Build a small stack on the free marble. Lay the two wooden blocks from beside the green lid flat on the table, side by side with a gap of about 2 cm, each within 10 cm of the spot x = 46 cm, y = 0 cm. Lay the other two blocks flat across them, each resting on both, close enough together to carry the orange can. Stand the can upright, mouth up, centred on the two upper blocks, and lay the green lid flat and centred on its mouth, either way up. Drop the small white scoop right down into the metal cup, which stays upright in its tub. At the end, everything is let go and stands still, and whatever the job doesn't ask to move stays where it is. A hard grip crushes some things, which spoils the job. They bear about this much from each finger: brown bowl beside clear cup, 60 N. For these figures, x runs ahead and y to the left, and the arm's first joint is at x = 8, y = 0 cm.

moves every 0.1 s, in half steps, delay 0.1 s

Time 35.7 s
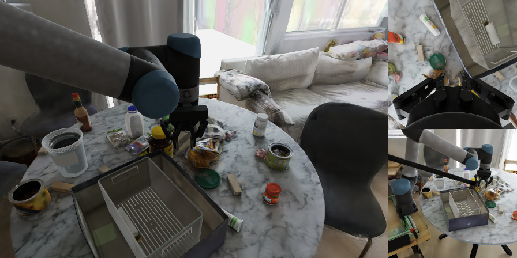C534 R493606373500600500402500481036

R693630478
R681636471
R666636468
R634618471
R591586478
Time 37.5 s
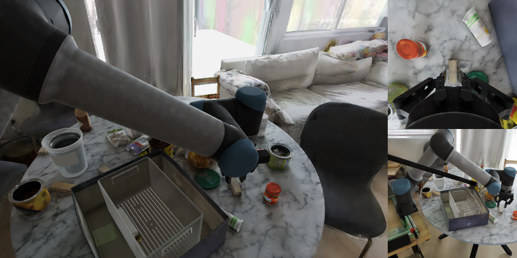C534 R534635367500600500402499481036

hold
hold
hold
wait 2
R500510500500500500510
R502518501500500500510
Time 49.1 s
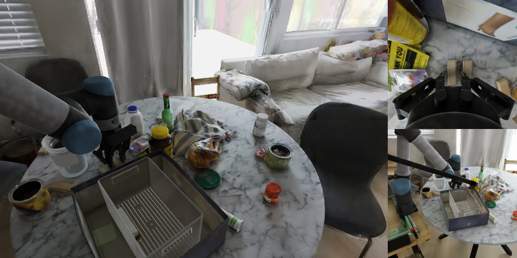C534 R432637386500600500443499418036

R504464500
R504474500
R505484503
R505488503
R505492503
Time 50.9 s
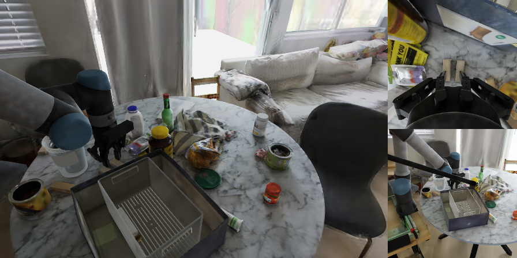C534 R429631381497600500449498414036

R373512378511444529500
R371516388513446528500
R381518406515452525500
R405516430513464519500
R433514454509476513500
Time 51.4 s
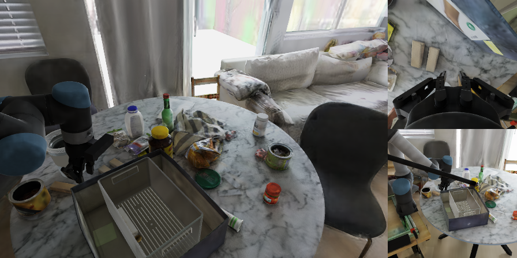C534 R413632364483598503475498403036

R458510472505486509500
R474506484502492505500
R484504492
R489504495
R492504498
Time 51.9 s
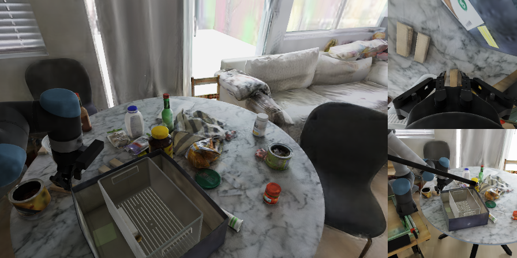C534 R407633360479598504483500401036

R492504498
R495504497
R496502498
hold
hold
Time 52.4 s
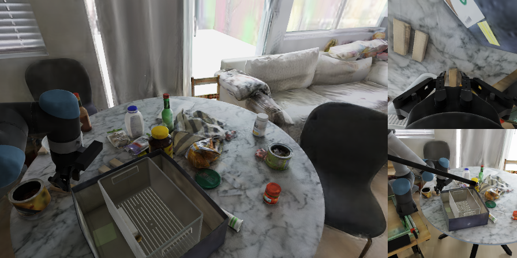C534 R406634359478597504483500401036

hold
hold
R501506503500500500510
R499514502500500500510
R497518501500500500510
R495522502500498500510
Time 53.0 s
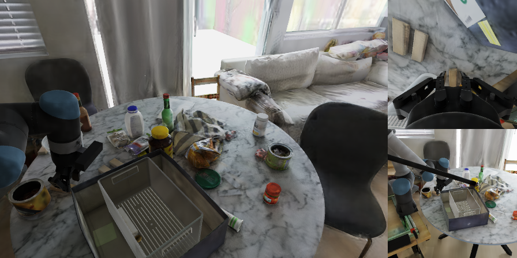C534 R406635359478597504483500401039

R495524502500498500505
R495524502
R495522502
R497518501
R497512501
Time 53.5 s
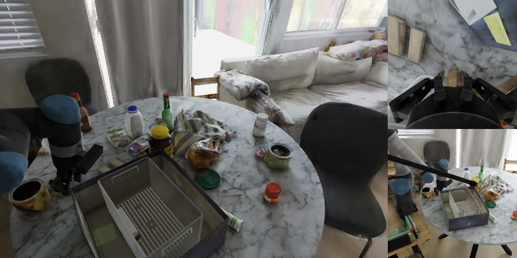C534 R405638359478597504484500401046

R497508501500498500460
R497504501500498500460
R499502502500498500460
hold
R500502500500500500461
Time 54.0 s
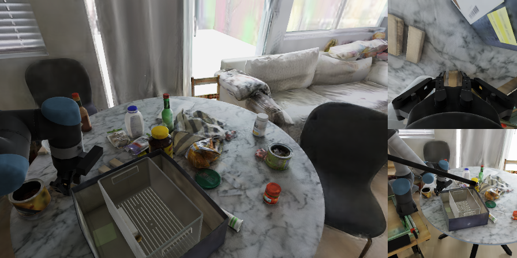C534 R405639359478597503484500401032

R500500500500500500476
R500498500500500500477
R500498500500500500477
R500498500500500500477
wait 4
R504488500
R504476500
R506464501
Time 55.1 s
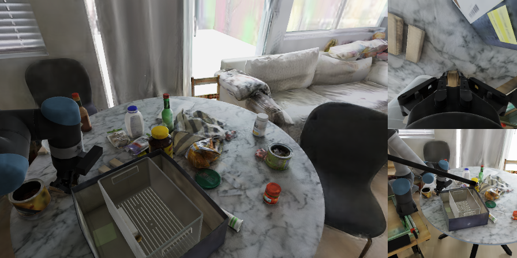C534 R405638359477597503485500401023

R507466499
R507472499
R506482501
R504490500
R504494500
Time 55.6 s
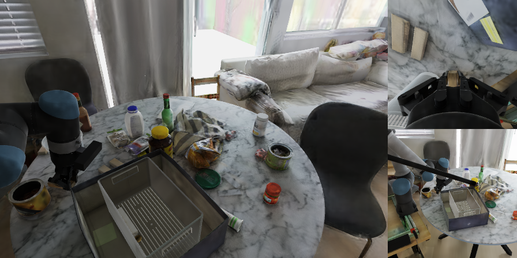C534 R405634359477597503485500401023

R504498500
R504498500
R504500500
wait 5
R503500503500496500490
R515496511501484498490
R532490526501466498490
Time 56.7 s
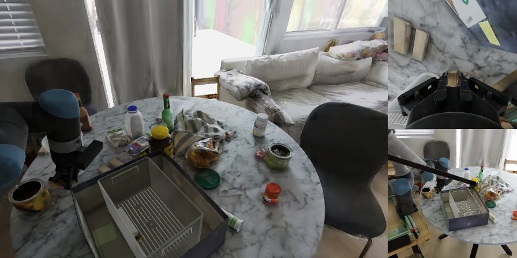C534 R406634359478597503485500401023

R551484543501444498490
R566482563499424497490
R579482582499406497490
R587486599499394497490
R587490613498386499490
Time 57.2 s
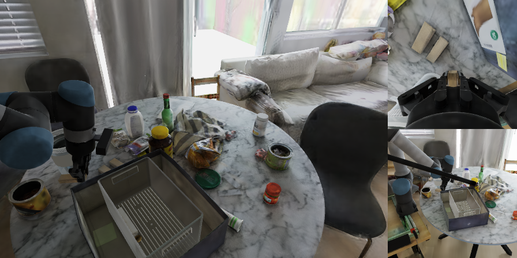C534 R414631366479598497515500401023

R583496622499384502490
R573504624498388504490
R561508616498398504490
R547512603497412503490
R532510579497434503490
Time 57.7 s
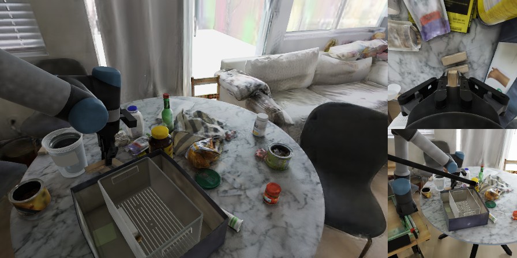C534 R427631384484598486566500425023

R518508552497456501490
R508506530499474502490
R501504516499486502490
R497502507499494502490
R497502503
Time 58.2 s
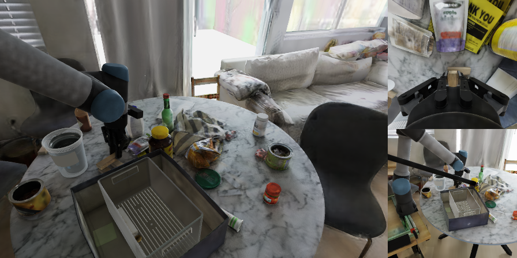C534 R430632391487598482581500442023

R495502502
R496502500
hold
hold
hold
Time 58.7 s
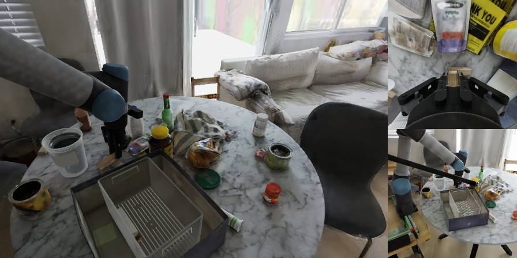C534 R430632392487597482582500443023

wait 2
R500504500
R500510500
R500516500
R500520500
R498518499
R499514497
R499508497500500500514
R499506497500500500513
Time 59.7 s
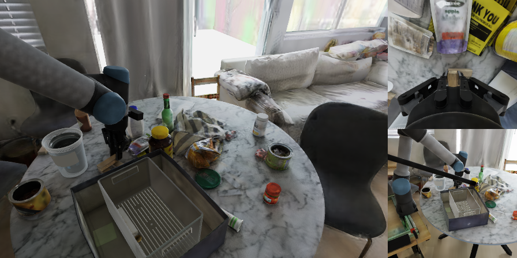C534 R430634392487597482582500443023

R499504497500500500513
R499504497500500500513
R498502499500500500513
hold
hold
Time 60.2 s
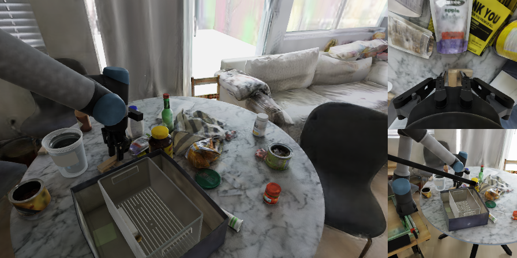C534 R430635392487597482582500443036

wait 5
R500488500
R500476500
R500464500
R502454501
R504448502
R503450503501500498540
R503452503501500498540
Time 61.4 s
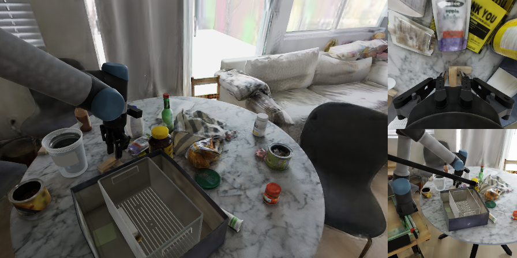C534 R429631391487597481582500443036

R503462503501500498540
R503472503501500498540
R504482502501500498540
R504488502501500498527
R505490503501500498513
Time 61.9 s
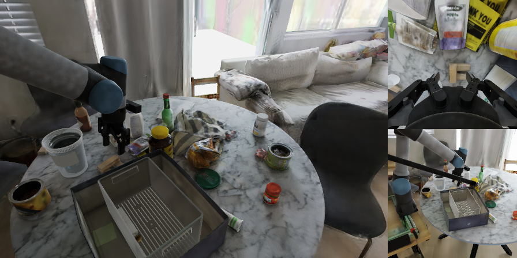C534 R429626391487597481582500443074

R504492502501500498509
R504494502500500500505
R502496501
hold
hold
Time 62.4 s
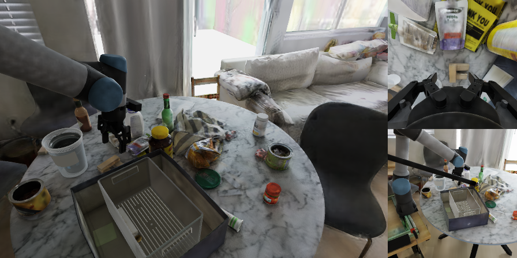C534 R430625392487597481582500443085

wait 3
R494504504502496501500
R477502516504484502500
R454502534505464503500
R421500552509440504500
R388500567511416505500
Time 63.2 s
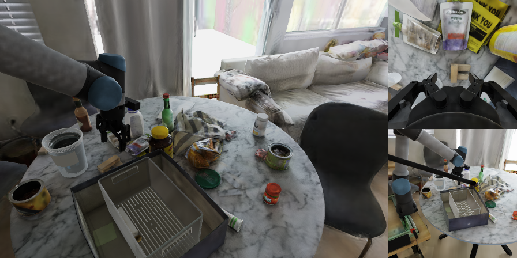C534 R428625393488598482585501448085

R358500580515396507500
R328498586516380508500
R307496585516368508500
R290496580516360508500
R281494569516358508500
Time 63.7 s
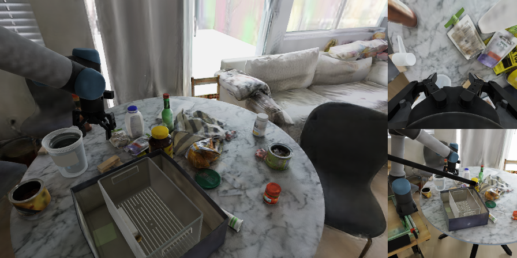C534 R407624405494599484600506499085

R283494556515362507500
R292494541513370506500
R313496529511384505500
R342496518509404504500
R381498509507428503500
